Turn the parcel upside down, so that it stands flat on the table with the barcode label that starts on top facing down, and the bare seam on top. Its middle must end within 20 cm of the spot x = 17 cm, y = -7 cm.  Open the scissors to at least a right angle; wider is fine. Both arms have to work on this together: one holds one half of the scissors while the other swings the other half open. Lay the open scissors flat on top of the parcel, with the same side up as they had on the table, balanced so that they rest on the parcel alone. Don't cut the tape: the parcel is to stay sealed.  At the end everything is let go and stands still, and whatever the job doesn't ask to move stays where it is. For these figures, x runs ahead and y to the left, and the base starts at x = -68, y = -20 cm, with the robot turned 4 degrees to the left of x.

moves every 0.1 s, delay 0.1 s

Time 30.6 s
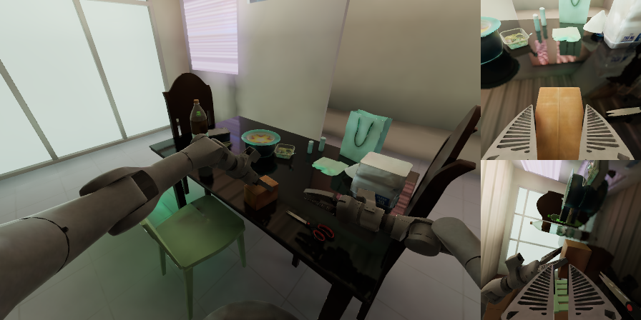C531 R563629393426513566525596510024e601595267 L526640423555572542561500421091e440553316 E500530

hold
hold
hold
L499501499500500500529
L500501499500500500529
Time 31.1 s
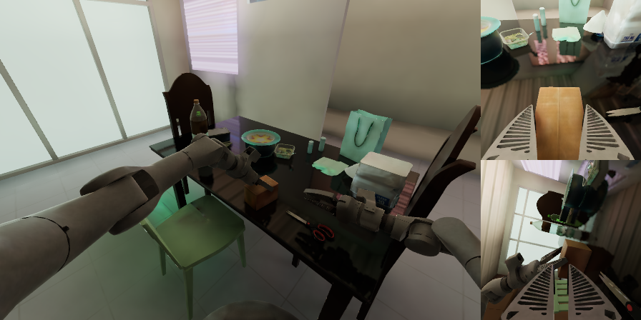C531 R563629393426513566525596510024e601595267 L526640423555572542561500421096e441553316 E500530

L500501500500500500519
hold
hold
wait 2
R502502499501498496500 L498488496
R504505497502496493500 L496475493
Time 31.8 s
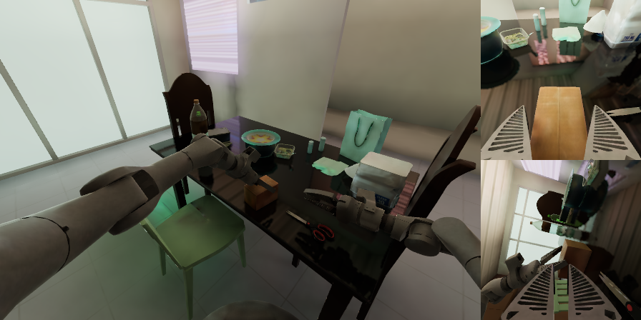C531 R563630393426513566526596510024e601595267 L526640423555572542561500420119e440553316 E500530

R508505496504494489500 L501472485500496500495
R512505496505493486500 L508477477500493500495
R510501499504495490500 L510490478499496500491
R508499500503496492500 L514500476499495500489
R507502498503495490500 L520500474499492499489
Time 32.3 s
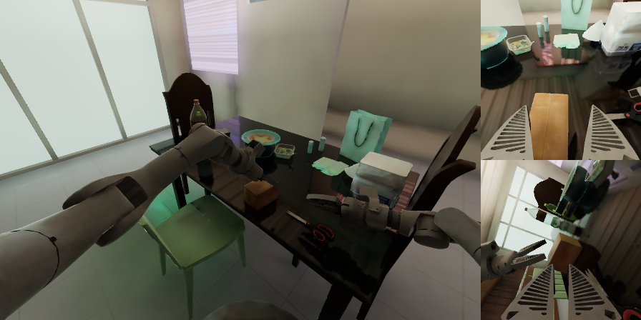C531 R566634390423523560540590518024e606591268 L528629417551572547567502425108e434559312 E500530

R508503497504494489500 L531502464498493499489
R508502497505494489500 L531504463498493499489
R509502497505495489500 L532503464499493499489
R509503497504495489500 L533504463499493499489
R505502498502496493500 L524503473498496498489
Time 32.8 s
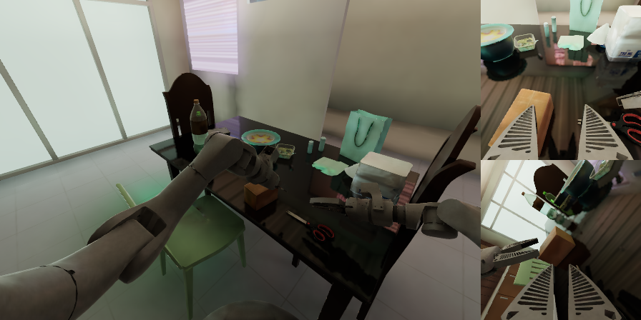C531 R569636388423532555553581527024e610588269 L537628406544571555577502436087e442573306 E500530

R505503497502496493500 L523506474498496498489e515515489
R507502498504495491500 L521508474499493499489e519517485
R508503497504494489500 L526508471500493499489
R508503497504494489500 L527513469499493498489
R508502497504494489500 L526517470499493498489
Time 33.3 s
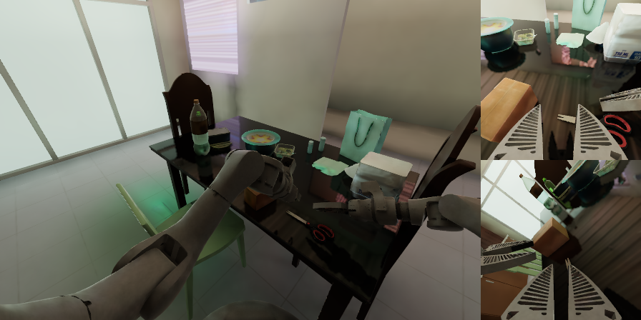C531 R572640386425543549563569536024e614585268 L549632393537571560584501446061e454585296 E500530

R508503497504494489500 L524519470500493499489e520516477
R508504496504494489500 L523519471500493499489e518513479
R508504496504494488500 L521520473499493499490
R507504496504494489500 L519520475499493499495
R509508494504493487500 L518518476499494499494
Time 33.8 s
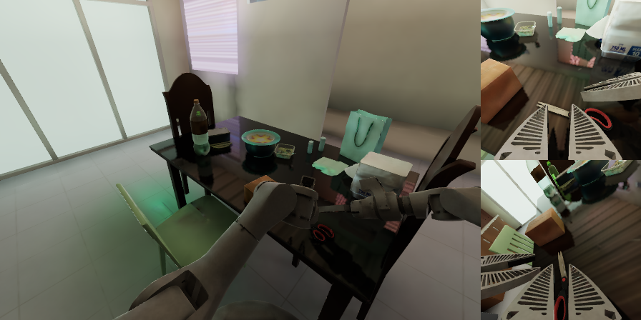C531 R576642384429554545570553547024e617582267 L559641380529571564591501458040e465592285 E500530

R511510492505492485500 L517518477499494499500
R508506495503495490500 L511511486500496499500
R508507494503495490500 L508508490500497499500
R511510493504493486500 L506508492500497500500e513504485
R512511492505491483500 L508509488499497500500e515503483
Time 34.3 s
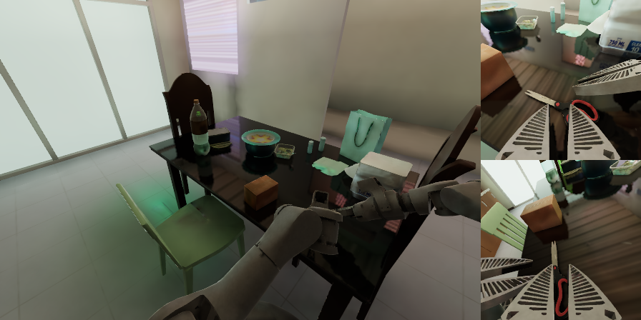C531 R580646381436564542573534559024e621578264 L565647373525570567594501465034e472595278 E500530

R512510493504492484500 L511509485498497499500
R508506495503495490500 L507506491
R507505496502496492500 L505505494500498500495
R507506496503496491500 L504505495500498500495
R506505496503496491500 L505505494
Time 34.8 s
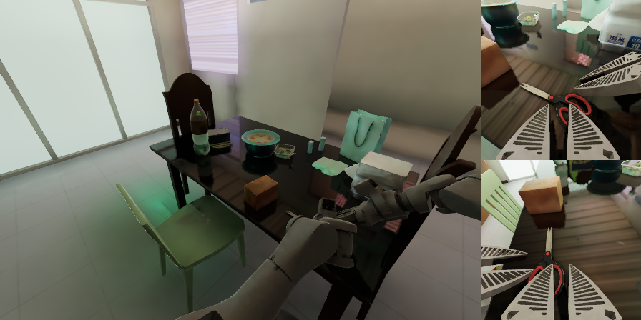C531 R584650378446574541572515568024e624575262 L569650369522571567595500469031e477596273 E500530

R506505496502496493500 L503504495500499500500e507502490
R505501499501498496500e498503499 L501503497e506502490
R504502498501498496500e498504498 L504504494
R502503496501498496500 L503504495499499500500
R503504496501497495500 L503504496
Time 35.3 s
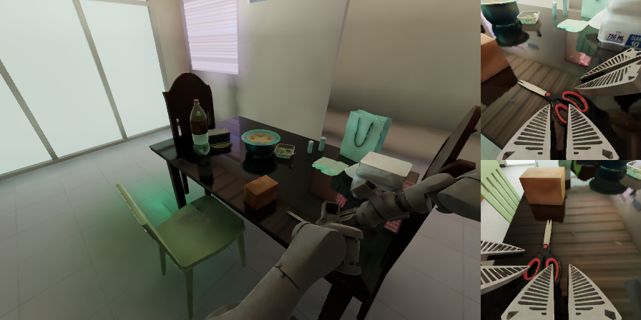C531 R586652377452578540569506572024e625574260 L570651367521571567595500470029e479596270 E500530

R506503499502497494500 L503503496500498500500
R504501500501498496500 L501502498
R502501499
hold
R502499501
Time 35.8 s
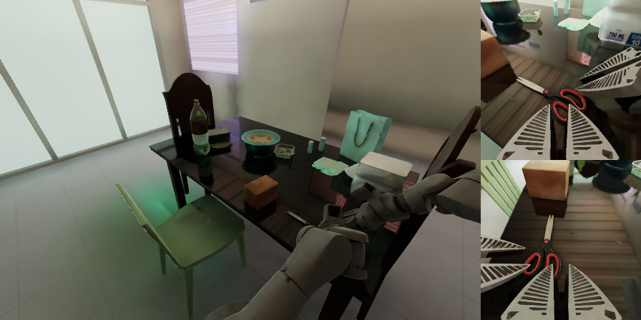C531 R587653376455580540567501574024e626574259 L571652366520571568596500472029e480596270 E500530

R502499501
hold
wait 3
R499501501 L500501501
R498501501 L500501502
R496502501 L499502503
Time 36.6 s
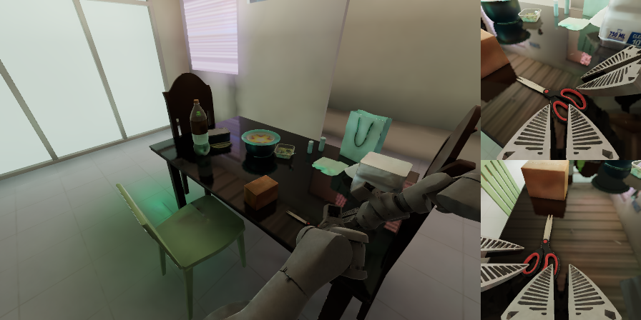C531 R587653376455580540567500574024e626574259 L571653366520571568596500472029e480596270 E500530

R495503501500501499500 L499502504
R495503502 L499502505
R495503502 L498503505
R495503502499500500500 L498503506
R495502502 L497503506500501500500
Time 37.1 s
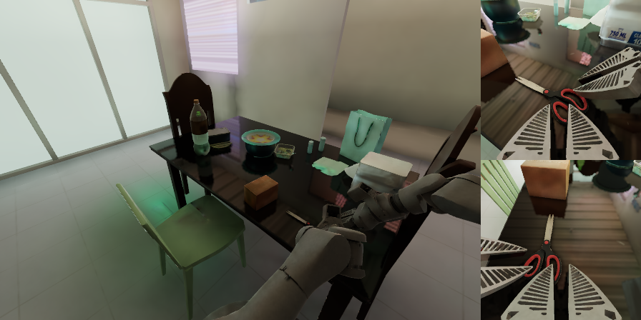C531 R585655376456580540567500574024e625575260 L571654367520571568596500472029e480595270 E500530

R497500503 L498501504
R497502502 L498502503
R497503501499501499500 L499502503
R497503501 L499503504
R496503503e495507502 L499504504
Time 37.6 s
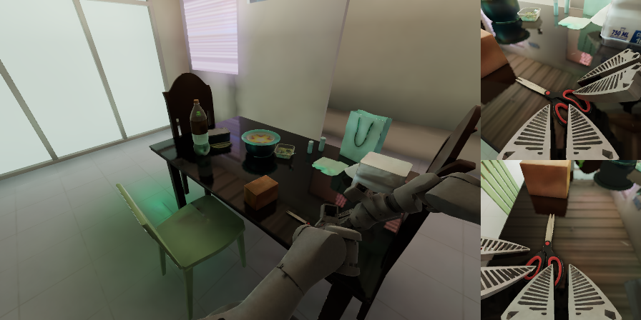C531 R584656377457581539568501574024e624576261 L570655369520571568596500471029e479595271 E500530

R497505502e495507501 L499505503
R497504501 L499506502
R500503501 L499504501
R500503501 L499503501
R499503501 L500503501
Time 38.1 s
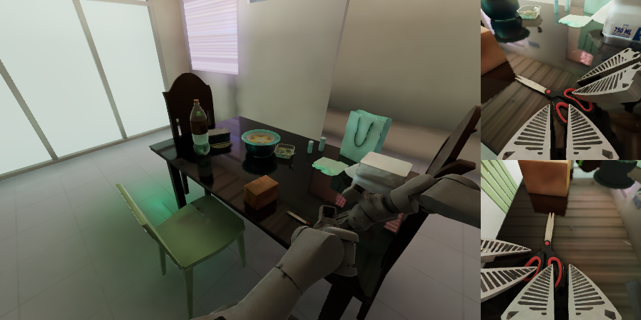C531 R583657377457582539568500573024e623577262 L570657369520571567596500471029e479595272 E500530

R499503501 L500503501
R499503501 L500502501
R499503501
R499502501
R499502501
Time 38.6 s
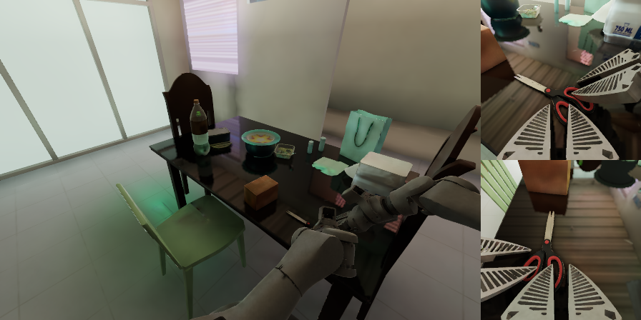C531 R583659377457582539568501573024e622578262 L570658369520571567596500471029e479595272 E500530

R499502501
R500503501
R500503501
R500500500
hold
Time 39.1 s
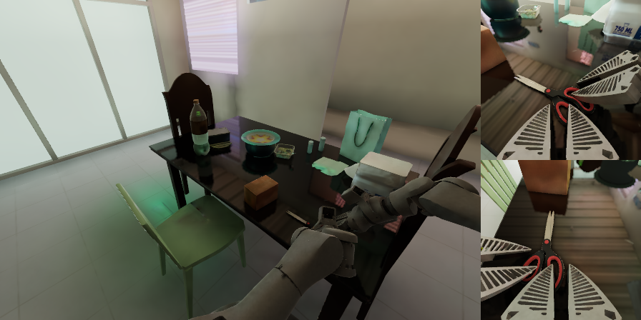C531 R583659377457581539568500574024e622578262 L570658369521571567596500471029e479595272 E500530

hold
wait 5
R500500500500500500476
R500500500500500500476
R500500500500500500492
R500500500500500500493
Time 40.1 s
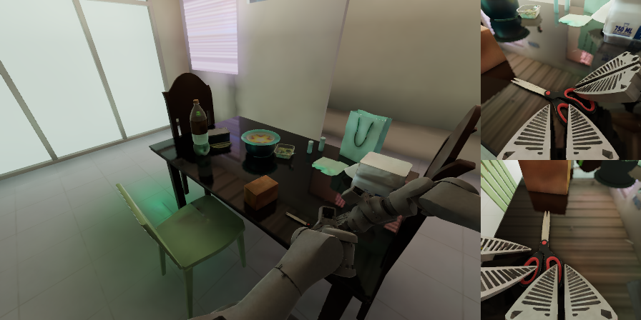C531 R583659377457581539568500574008e622578261 L570658369521571567596500471029e478595272 E500530

R500500500500500500493
hold
R500498500 L499498500
R500495500 L498496500500501500500
R500491501500501500493 L497494499499502500500
R500489501 L496493498499503500500
R500490500500502500493 L495492498499505500500
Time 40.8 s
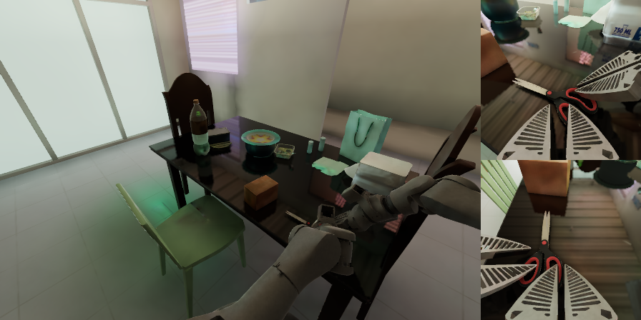C531 R583657377457581539568500573008e623577261 L569656370521571567595500469029e477596272 E500530

R500491500 L494492498499506500500
R500493499 L492493499499507500500
R500493500500501500493 L491494499500507500500
R501494501 L488496500500508500500
R500496500500502500493 L488497500499509500500
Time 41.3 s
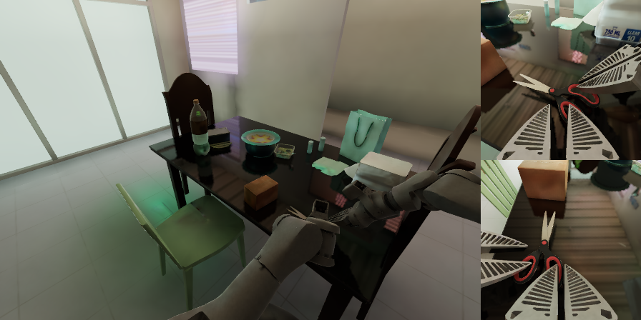C531 R583653377458581540570500572008e624576261 L566653369528571565592500460029e471597274 E500530

R500497501 L486498503500509500500
L487499503500509500500
L486500504500509500500
R499500500500501500493 L487500505500509500500
L487500507500509501500e470488523
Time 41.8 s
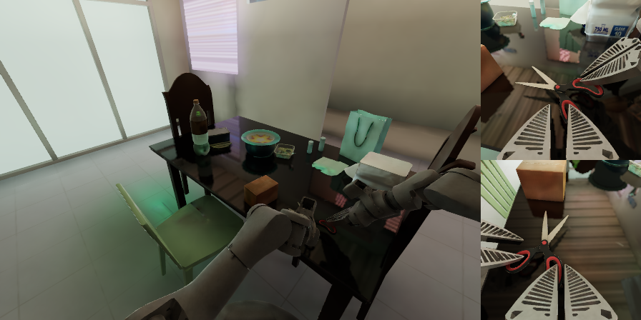C531 R583653377459582541571500570008e624576261 L560652370539571558583499445029e457597279 E500530

L487500507500509501500e470485525
L487498511501509501500
L488497512501509500500
L490497511500509500500
L490498511500509500500
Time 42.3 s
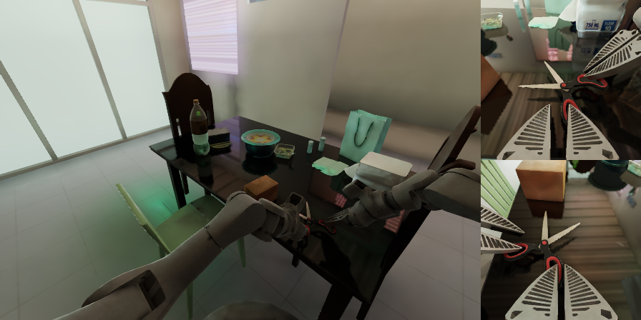C531 R583653377459582541571500570008e624576261 L555653373548572551573500432029e444590289 E500530

L491498512500509500500
L491499514500509500500
L492498516501508500500
L491498517501508501500
L493498516501508500500e490475519
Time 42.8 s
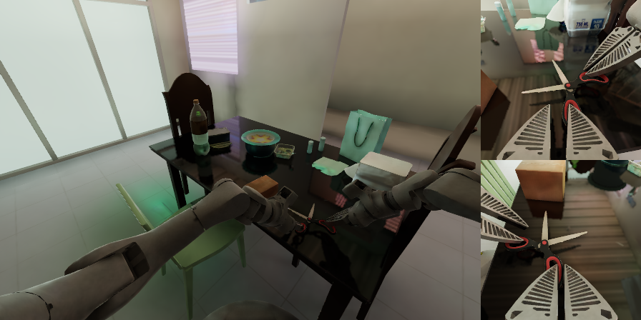C531 R583653377459582541571500570008e624576261 L553653377556572542561499421029e436581298 E500530

L494497517501508500500
L495496516501507500500
L496495515501506500500
L497496512501504500500
L498496510501503500500
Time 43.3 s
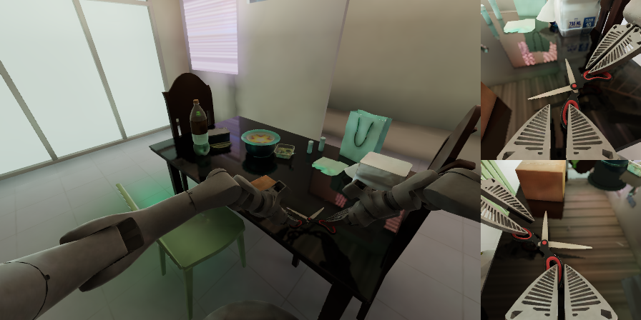C531 R583652377459582541571500570008e624576261 L551652382561571534550499413029e433571305 E500530

L498492504
L497489502
L498489500500501500500
L499491498
L499492497
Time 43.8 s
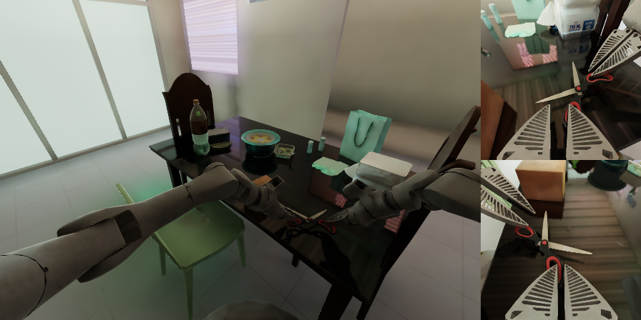C531 R583653377459582541571500570008e624576261 L549649385562571534547501412029e432568307 E500530

L499493497
L499493498
L499493498
L500494498
L500496498
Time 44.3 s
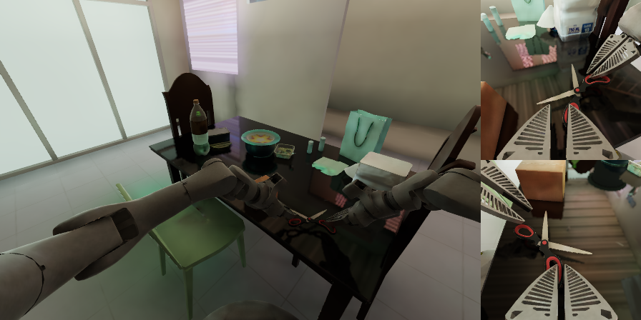C531 R583652377459582541571500570008e624576261 L549646384562571533547501412029e430567307 E500530

L500497498
L500498498
L501499498
L501499498
L501499498
L501499498
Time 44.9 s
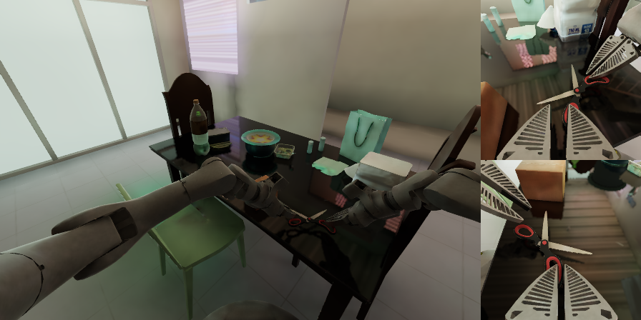C531 R583652377459582541571500570008e624576261 L548645384562571533547500412029e430567306 E500530

hold
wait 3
L494496487
L488492474
L490497479
L488501477
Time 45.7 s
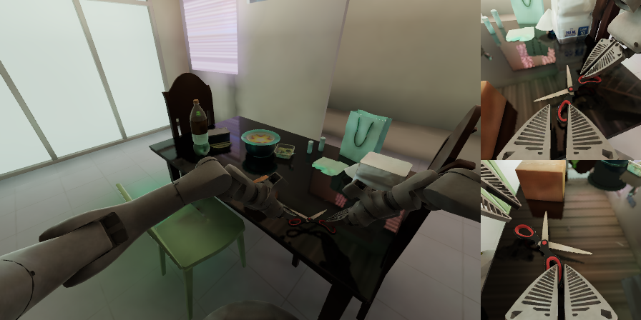C531 R583652377459582541571500570008e624576261 L547642378562571533547500412029e425569304 E500530

R500499500 L485497472
L483498467
R498491503500499500493 L484501469
R495482506500497500493 L485502471
R492471511500495500493 L489502480
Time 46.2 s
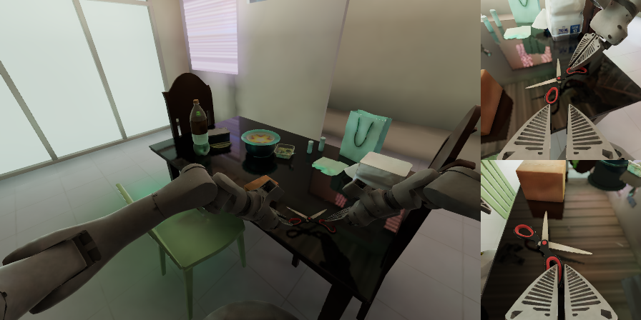C531 R582651378459582541571501570008e624576262 L540640365562571534547500412029e417572296 E500530

R491465514501495500493 L493503488
R493462517502495499493 L496502492500499499500
R488466519501494499493 L497501492
R485468523501494500493 L497501492e493496497
R485469525502495500493 L498500494e494494500
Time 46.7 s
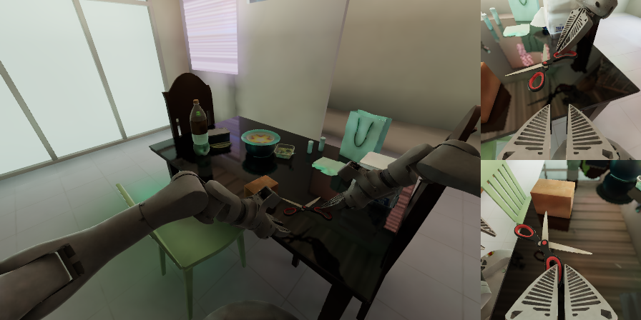C531 R576637383455582536564501577008e623572272 L537641359562571534548500412029e413573292 E500530

R482478527502496500493 L496499497
R477486529501496500493 L497498496
R474489532501496500493 L498499494
R483489523 L499499496
R482490522502498501493 L499500495
